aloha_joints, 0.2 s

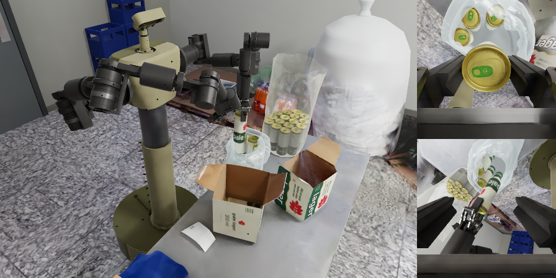R joints 20 84 140 52 -8 63 63, 456 6 397, -8 66 -75, -73 -55 -40, 76. L joints -11 89 -20 -63 90 -110 72, 408 158 316, 3 -4 -100, 69 -72 5, 54. Camera 935 -886 982, -46 68 -56, 83 56 0
[-0.198, 1.552, -0.352, -1.095, 1.562, -1.921, 1.264, 0.70, 0.356, 1.461, 2.440, 0.906, -0.134, 1.092, 1.106, 0.98]

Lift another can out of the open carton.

[-0.198, 1.552, -0.352, -1.095, 1.562, -1.921, 1.264, 0.53, 0.347, 1.487, 2.431, 0.875, -0.270, 1.088, 0.958, 1.00]
